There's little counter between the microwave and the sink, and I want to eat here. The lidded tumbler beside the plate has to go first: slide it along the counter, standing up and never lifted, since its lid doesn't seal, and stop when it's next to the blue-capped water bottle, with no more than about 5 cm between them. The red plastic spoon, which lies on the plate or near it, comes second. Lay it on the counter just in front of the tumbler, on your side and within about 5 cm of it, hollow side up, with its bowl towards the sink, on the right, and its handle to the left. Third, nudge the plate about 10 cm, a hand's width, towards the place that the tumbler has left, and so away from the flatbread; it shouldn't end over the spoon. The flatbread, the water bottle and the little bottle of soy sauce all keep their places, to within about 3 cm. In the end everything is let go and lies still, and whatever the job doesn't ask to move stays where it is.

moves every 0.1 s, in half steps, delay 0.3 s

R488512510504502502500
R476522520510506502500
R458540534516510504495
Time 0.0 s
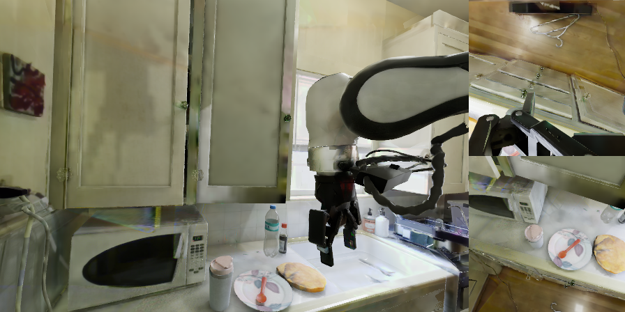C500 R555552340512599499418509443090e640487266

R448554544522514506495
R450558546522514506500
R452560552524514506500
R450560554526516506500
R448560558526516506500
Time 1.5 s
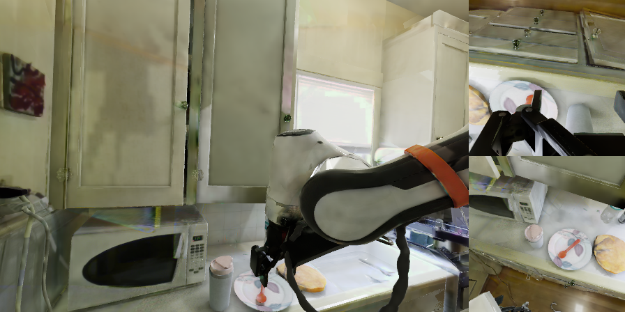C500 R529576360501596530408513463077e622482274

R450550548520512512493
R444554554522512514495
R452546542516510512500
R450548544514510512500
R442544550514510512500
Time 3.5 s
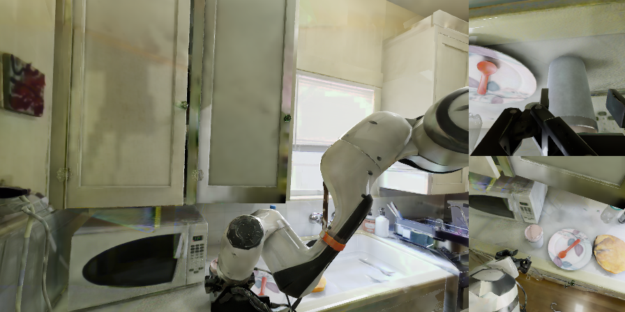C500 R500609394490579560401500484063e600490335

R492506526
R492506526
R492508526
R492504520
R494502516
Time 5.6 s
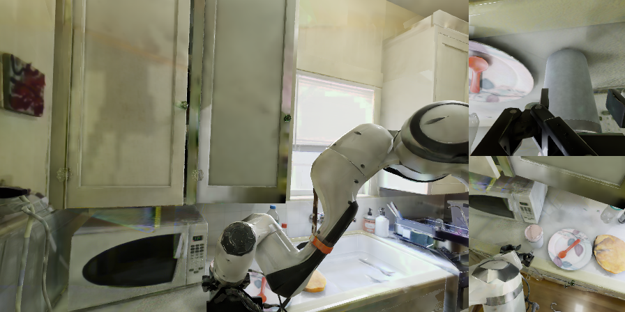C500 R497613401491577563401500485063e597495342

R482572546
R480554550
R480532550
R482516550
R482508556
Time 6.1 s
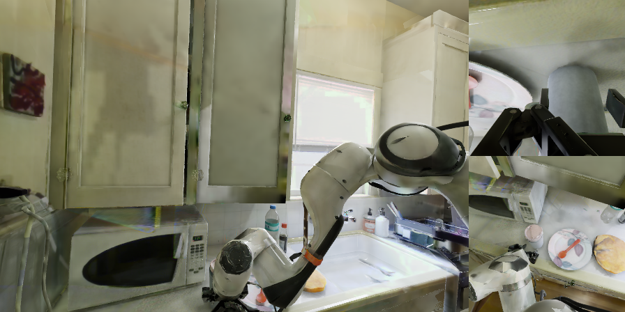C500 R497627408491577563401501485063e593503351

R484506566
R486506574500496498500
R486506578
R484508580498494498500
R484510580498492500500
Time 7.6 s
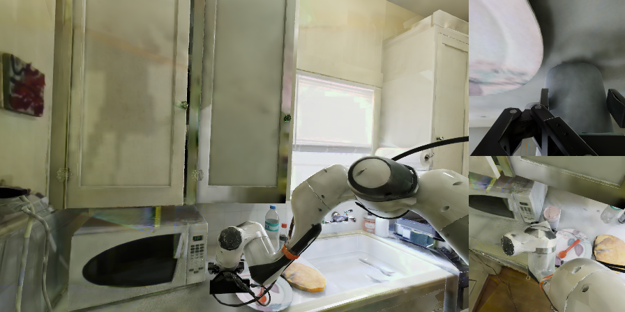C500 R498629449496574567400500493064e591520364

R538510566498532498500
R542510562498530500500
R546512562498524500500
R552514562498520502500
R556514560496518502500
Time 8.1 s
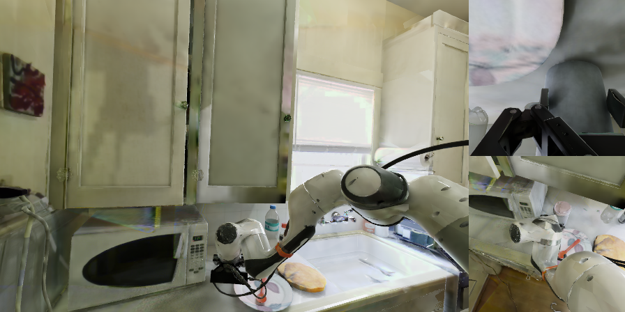C500 R504629462507572569400501509064e590525366

R558514558496516502500
R558514556496514502500
R558514556496512500500
R558514556494512500500
R556514554494510500500
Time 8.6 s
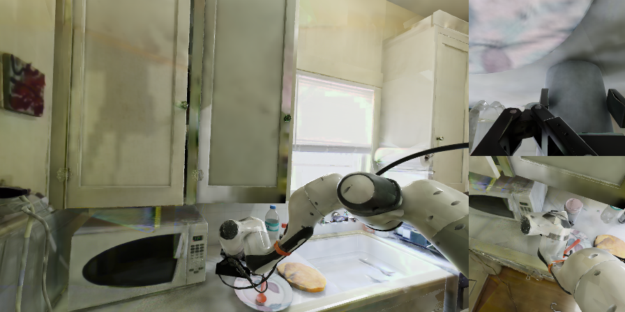C500 R513629473514570570402500520064e590529368

R542514540492506500500
R538516534492504500500
R532516530492504500500
R530516526492502500500
R526516524492502500500
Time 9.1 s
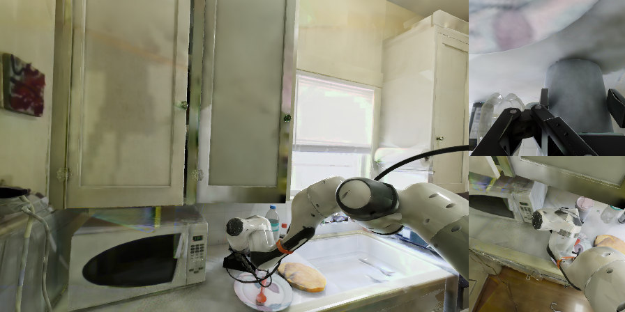C500 R523629483519569570404499527064e591532370

R522516518492500500500
R520516514492500500500
R518516514490500500500
R520516514490500500500
R520514516490500500500
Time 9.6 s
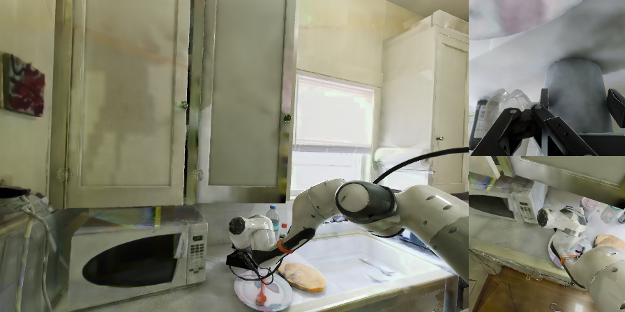C500 R527629488522568570405499530064e592534371

R522516516492498500500
R518516510492498500500
R514516506492498500500
R510516502492496500500
R508516502492496500500
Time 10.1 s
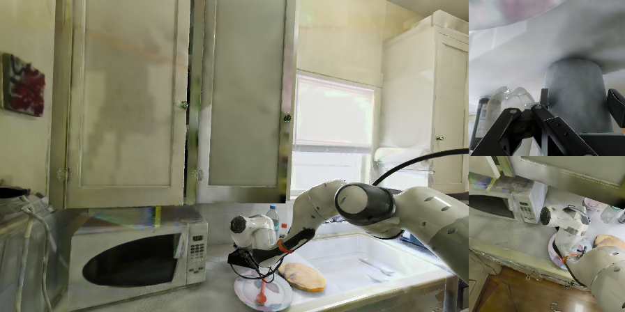C500 R529629490523568570405499532064e592535371

R508516500492496500500
R508514500492496500500
R506514500492498502500
R504510502494498502500
R500506502
hold
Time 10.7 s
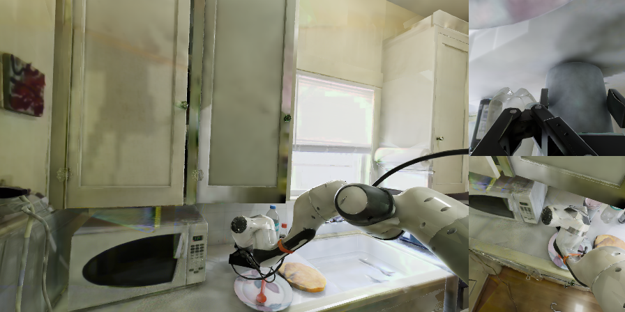C500 R530630491523569569405501531064e593536371

hold
R496498498
R496498498
R496498498
R496498498
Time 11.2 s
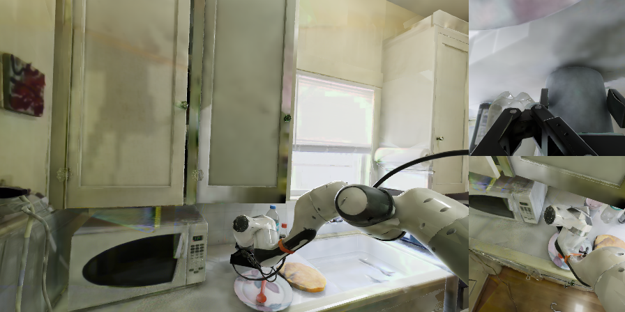C500 R531631491522571567405501530064e593537372

R496498498
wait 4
R496492484
R492486466
R490478440
R490470414498502500500
R500466410
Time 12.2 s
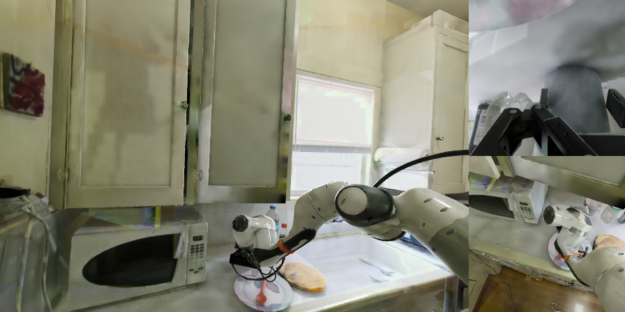C500 R530631491521571567405500530064e593536372

R514464400494504500495
R526466392488504500495
R534468384484506500500
R538472406488506500500
R546478404484504500495
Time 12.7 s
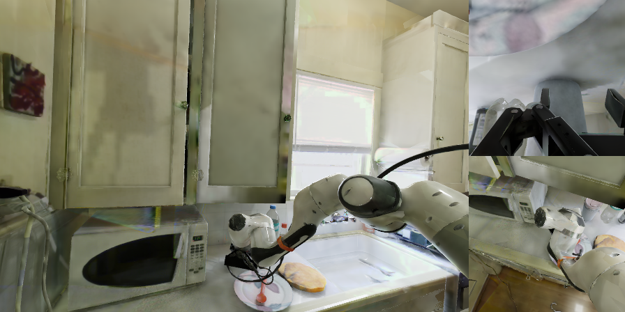C500 R523629480518574565404499528060e593529369

R552484398478502502495
R554486386472500504500
R546486410480498502500
R548486408478498504500
R546490400476498504500
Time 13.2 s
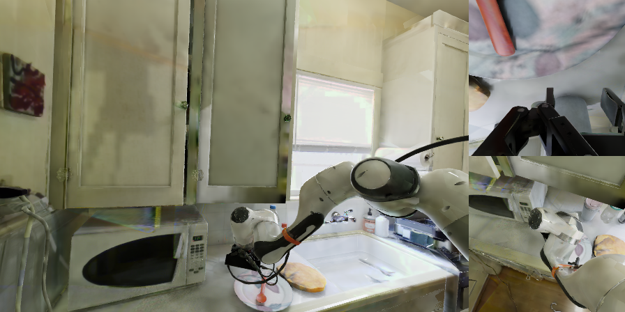C500 R525626464516582555404499529053e598518365

R546494392472496506500
R544490416480496502500
R544498424482498502492
R542506430484498502492
R538512434484498502495
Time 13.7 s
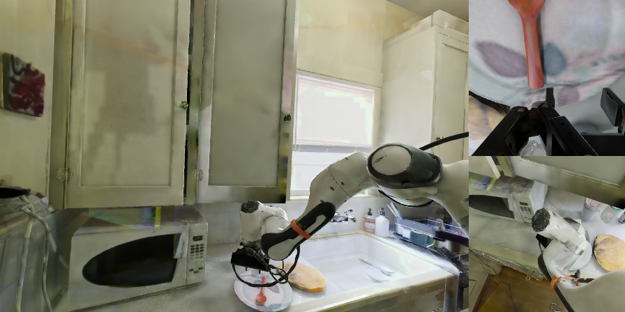C500 R528626449511591540404499528053e605511362

R536510440486498502500
R532506450488498500500
R530506462494498500500
R526506472
R526508478498500498500
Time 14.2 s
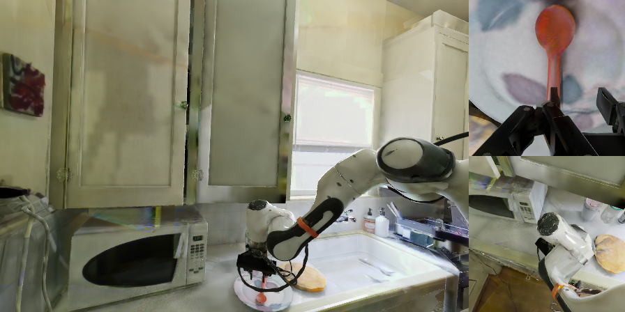C500 R532629440508595530404499527045e609507360

R524510482
R524512484
R522512486
R520510488
R518506492
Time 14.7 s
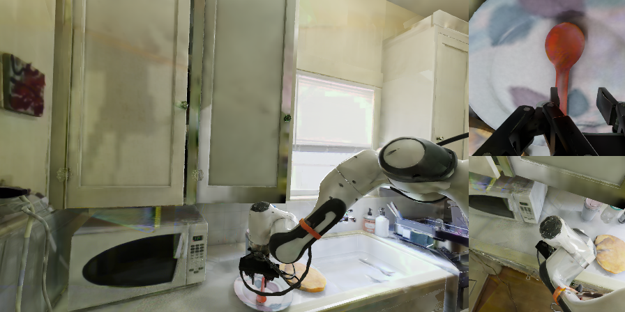C500 R533631437507596527404500526045e610507360

R516504492
R516502492
R514502494
R512496496
R510492498
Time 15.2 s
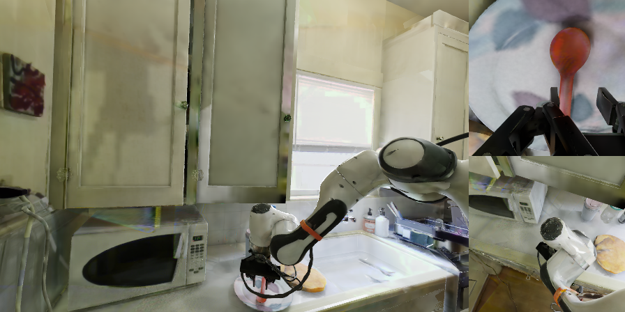C500 R534633436507596526404500526045e610507360

R506490500
R504492500
R502496500
hold
hold
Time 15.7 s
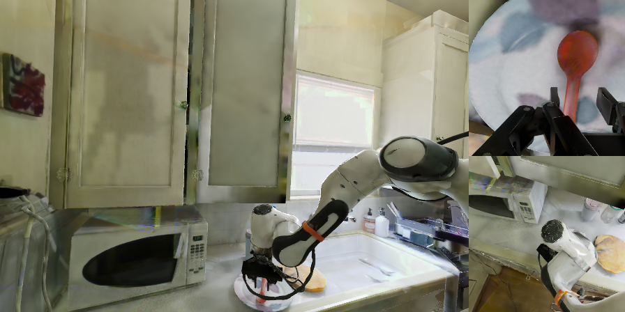C500 R535633435508596526403500526045e610506360

hold
hold
hold
hold
hold
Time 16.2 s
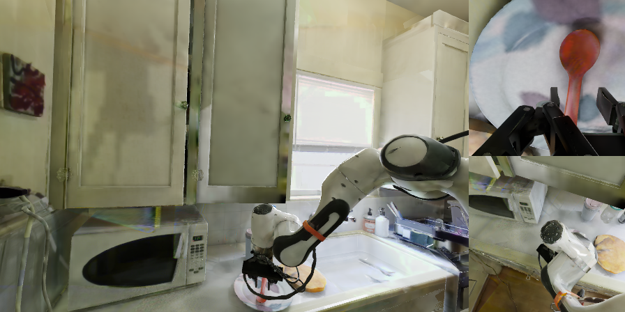C500 R536633435508596527404501527045e610506359

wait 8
R498508504498498502500
R498514504
R498516506
R498518504
R496518504
R494514506
R494512506
R494510506
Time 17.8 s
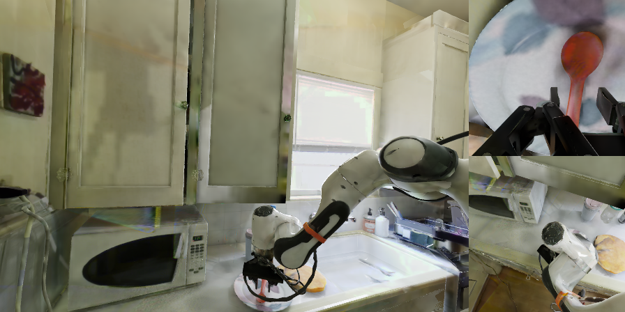C500 R536635435507596527404500526045e610507360

R494510506
R494510506
R494510508
R494510508
R494510508
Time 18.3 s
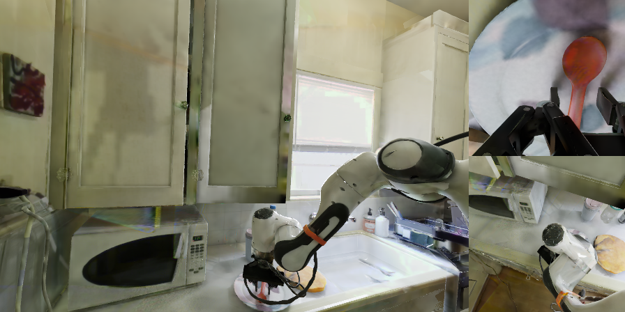C500 R536637435507596526403500526045e610508360

R496512506
R496514506
R500500500
hold
hold
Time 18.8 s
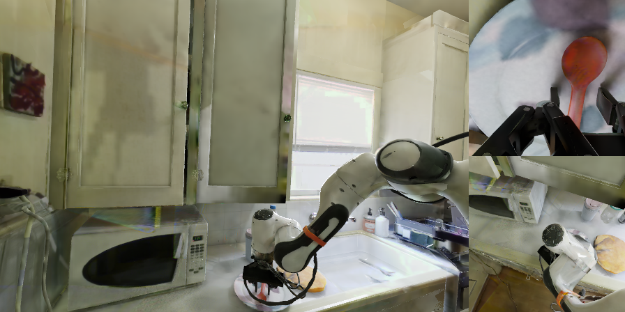C500 R536637435507596527403500526045e610508361

hold
R500498500
R500494500
R500494500500500500460
R500494500500500500460
R502496498500500500460
R502498498500500500468
R502498496498500500477
R502498496498500500480
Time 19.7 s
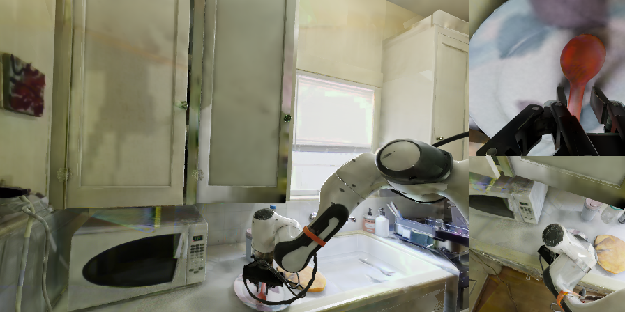C500 R536637435507596527403500526028e610508361

R502498496498500500480
R502498496498500500480
R502498496
R502498496
R502498496
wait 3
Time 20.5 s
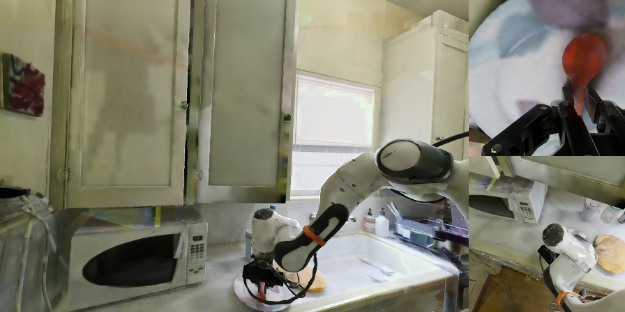C500 R536637435507596527403500526020e610508361

hold
hold
hold
hold
R502482494
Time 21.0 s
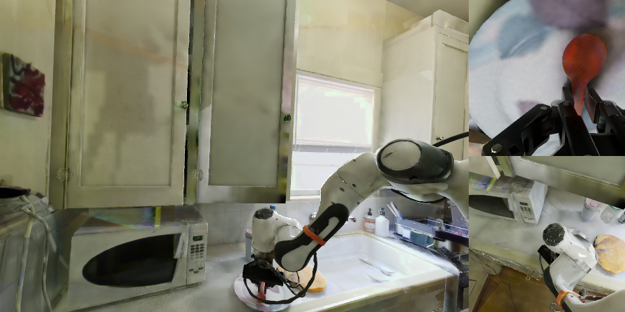C500 R536637435507596527403499526020e610508361

R502464490
R506436486502496498490
R510414482504494498490
R518418488504484496490
R522432494506476496490
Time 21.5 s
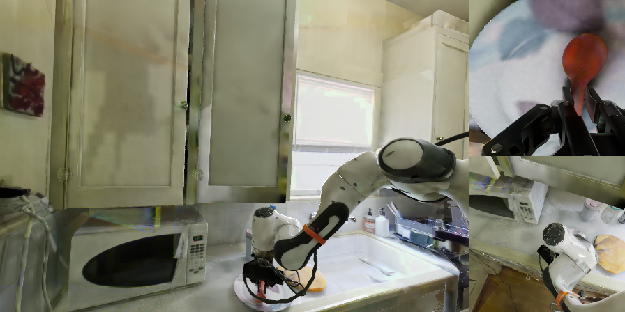C500 R535635434506596526403499525020e611506359

R526456502506464496490
R522474510506456500490
R518484514506450502490
R516486518508448502490
R512484522510446502490
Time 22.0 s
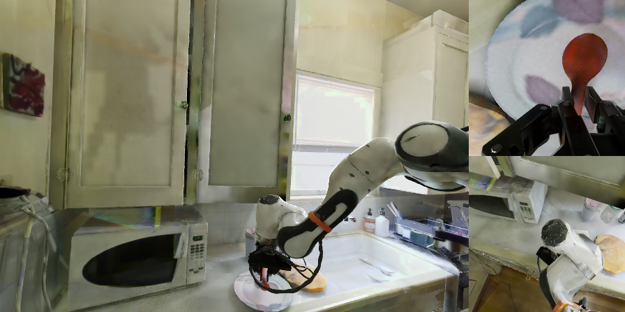C500 R537623433503596528401500511020e614499353

R510482522514446502490
R510482524516446502490
R510482524518446500490
R510482526518446500490
R508482528518446500490
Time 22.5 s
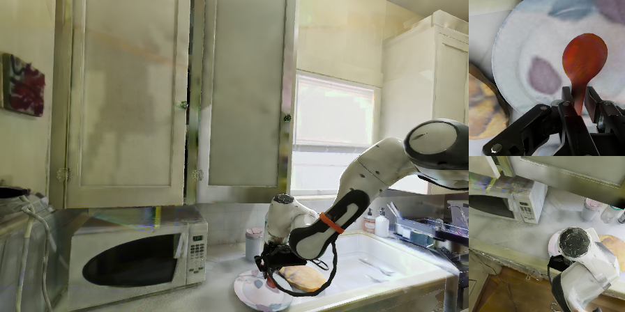C500 R540622435493595530402499478020e619498352

R506482530518446500490
R504484530518446500490
R500488532518446500490
R498492534518444500490
R496496538518444502490
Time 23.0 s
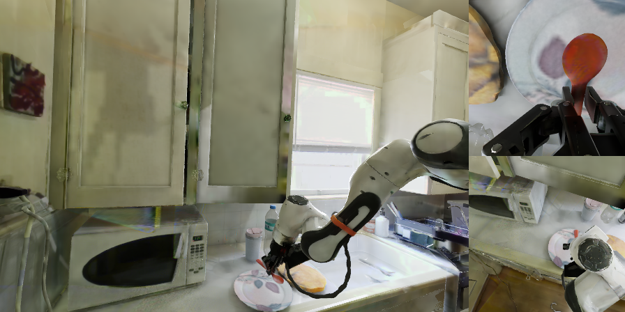C500 R544619439483593534415504447020e625498351

R494496542520446502490
R492498548520446502490
R490496552520446502490
R488496560520446504490
R486496566522446504490
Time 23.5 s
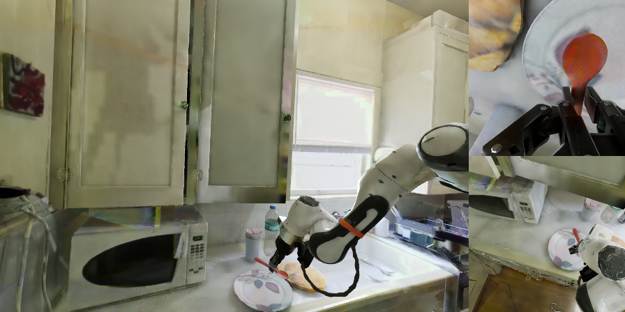C500 R547619443474590535439513422020e632500353

R486500572522448504490
R486502576522448504490
R484506582520448504490
R484512586518448502490
R484520596516450502490
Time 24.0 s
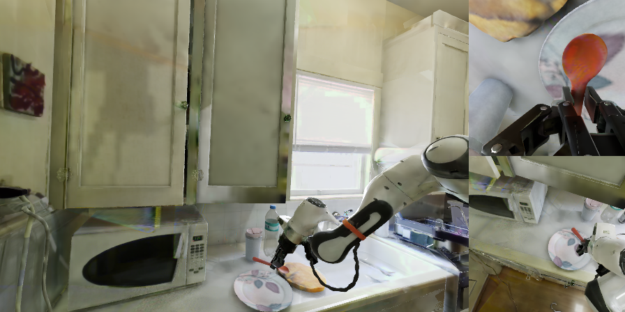C500 R548619449465587534469524408020e640508358

R482526604512450502490
R478536610510454502490
R474544610506460504490
R474548600504468504490
R470556584500478504490
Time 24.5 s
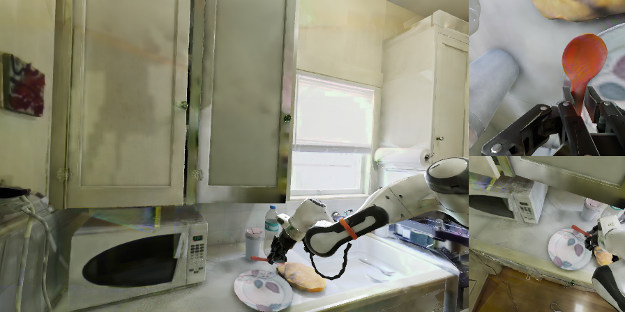C500 R547620461457585530503534406020e649523365

R470558570500488502490
R474556558498494502490
R480550550
R488546544498500500490
R496540538
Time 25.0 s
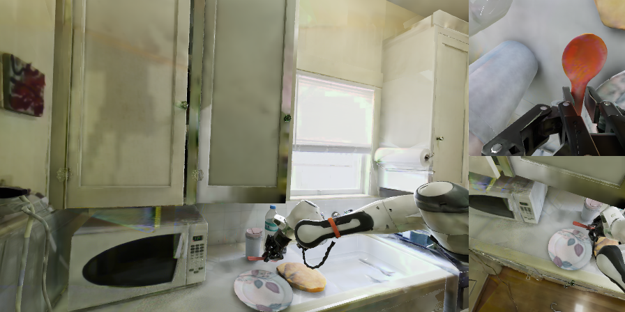C500 R543626473451584523521537410020e648540372

R500540532
R502540526
R504544524
R504546522
R504546522
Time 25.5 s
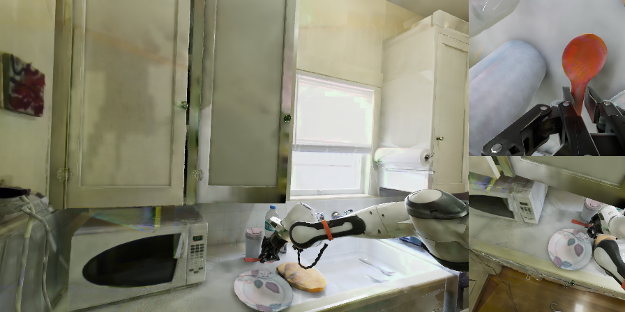C500 R540629477449583522523538410020e644545375

R506540522
R506534522
R508530522500504496514
R508530520500504496512
R508530520500504496512
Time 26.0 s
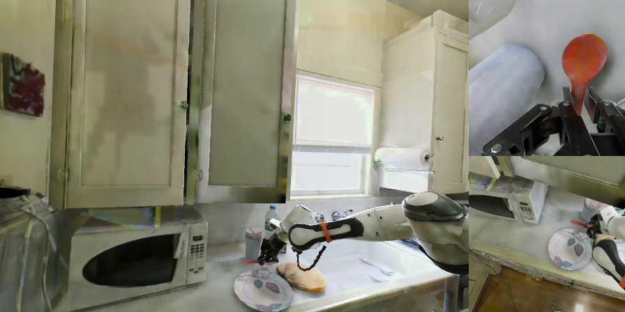C500 R539632477449583522523537410020e643547376

R508530518500504496505
R506526516
R502518512
R500508508
hold
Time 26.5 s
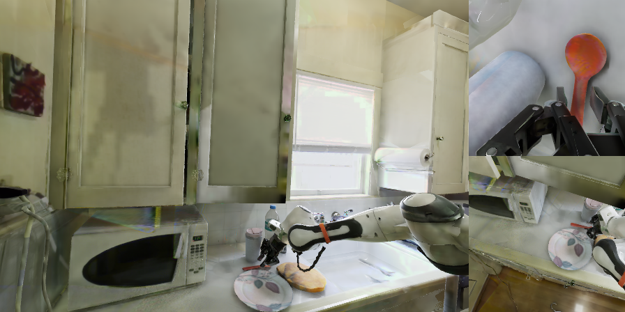C500 R540634478450584522523537410032e642548376

hold
hold
hold
hold
hold
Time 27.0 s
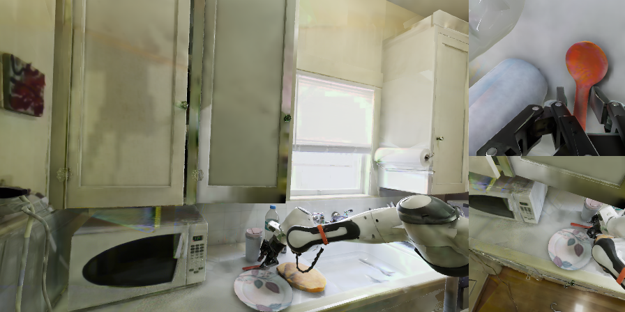C500 R540636480451584523522537410032e641550377

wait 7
R500500496
R500498496
R500498496
R500498496
hold
hold
hold
R508482496
R514464492
R530438480
R544420468498500496500
R554434442496498488495
R558454420494498482495
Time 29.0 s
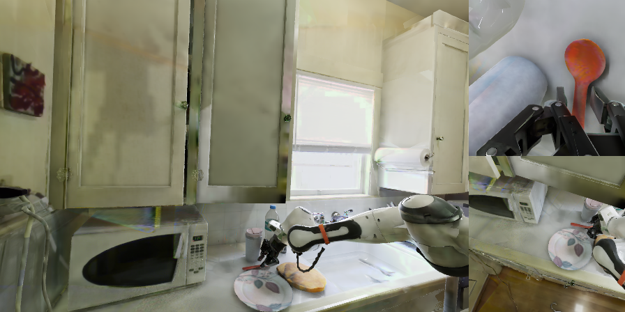C500 R540634479450583523522538410032e643548376

R556476410494498478500
R554488404494498476494
R556494404496498474494
R560496404496498472500
R552494426498498476500
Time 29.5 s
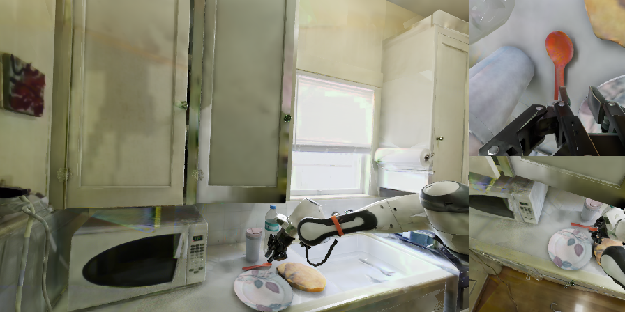C500 R548625470453586521525536410026e651537370

R556492430498498474493
R556490430498498472493
R558488422498496470495
R548484438500498474500
R550482438500496472492
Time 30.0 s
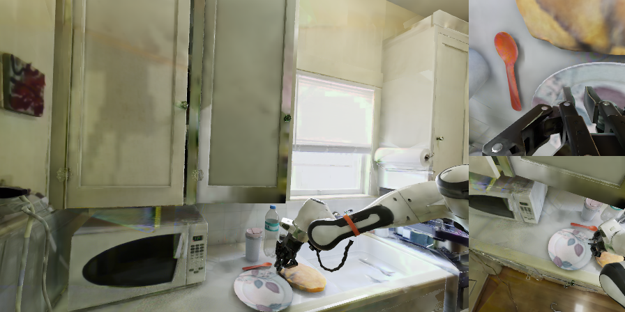C500 R556626454462591517531530410016e655525363

R554480436500496468492
R558480428500494466495
R556490434500494464495
R552500444500494466495
R538498466502496472500
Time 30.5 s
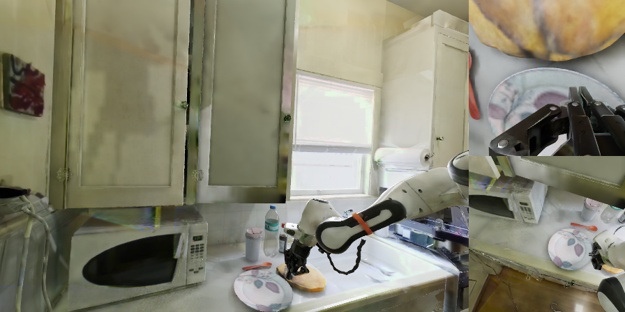C500 R564627440476596513538521410006e655514356

R522506490504498480500
R512514508504500488500
R506520516504500492500
R498518520504498494500
R490506522506498496500
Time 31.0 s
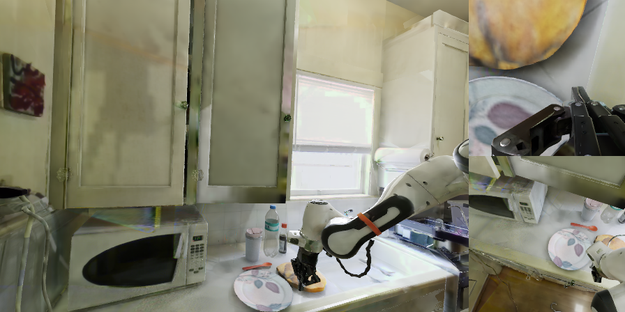C500 R572630429490599509544512411000e652507352

R482502526506498498500
R480500530506500500500
R478502532506500502500
R478502534508500502500
R476504536508500504500
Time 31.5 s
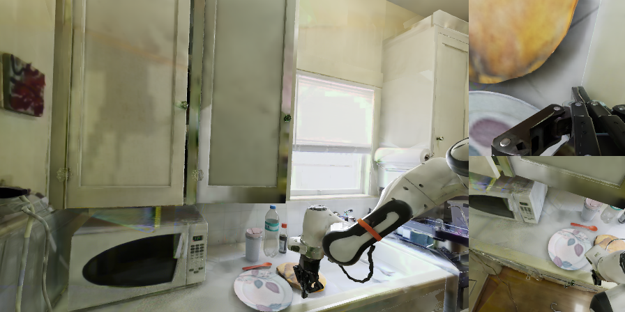C500 R575635427495600508545509411000e650507353

R474500536506500504500
R474496534506498504500
R472492534506498506500
R472490534506498506500
R474490534506500506500
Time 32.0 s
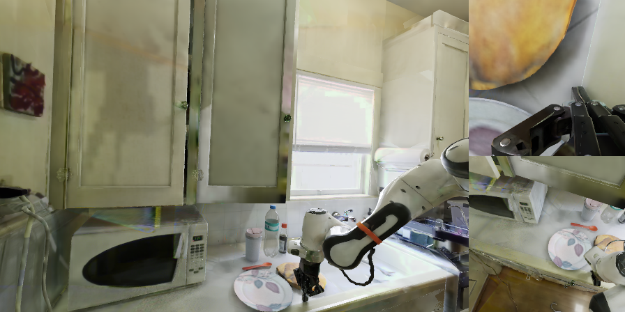C500 R576638427496600508544509411000e649508354

R474490534506500506500
R478492528504498504500
R484496518
R492500508
hold
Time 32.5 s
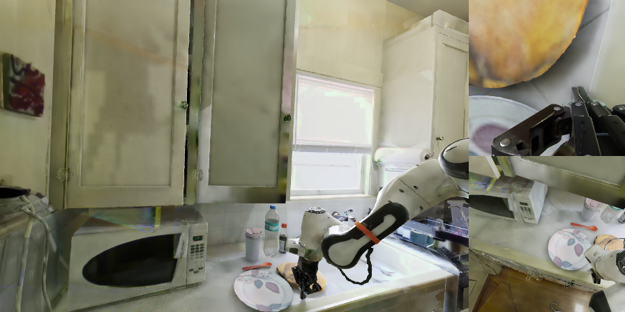C500 R574637430495599510544511411000e648508355

hold
hold
hold
hold
hold
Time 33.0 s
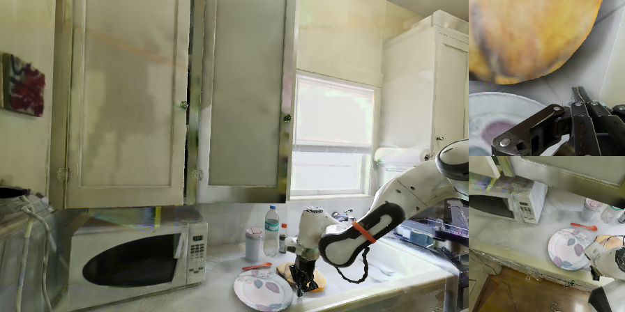C500 R572637432494599511544512411000e647509356

hold
hold
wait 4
R494498508502500502500
R486498518
R478498528504496502500
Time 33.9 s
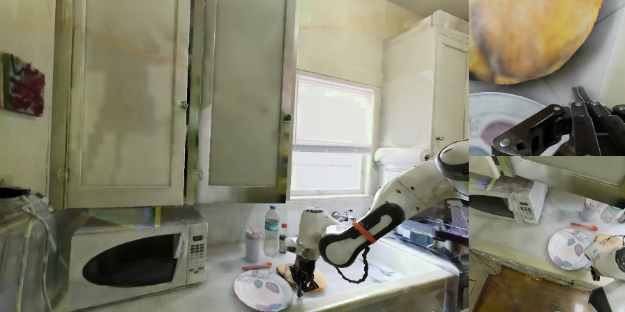C500 R572637432494599511545512412000e647509356

R470500536504496502500
R464502542506496502500
R462506546506496504500
R464508548506496504500
R464510550506498504500
R464510554506498506500
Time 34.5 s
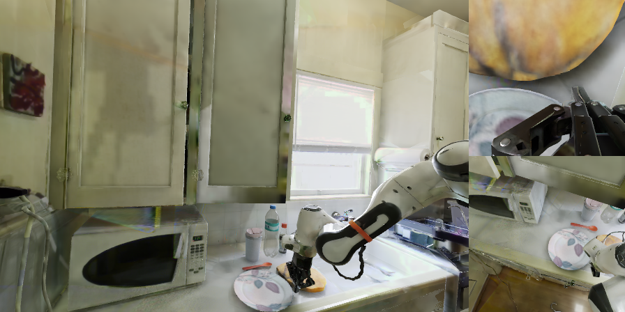C500 R569636436493599514547515413000e646510358

R462510556506498506500
R462510556506498506500
R462512556506498506500
R460512556508500506500
R460512554508500506500
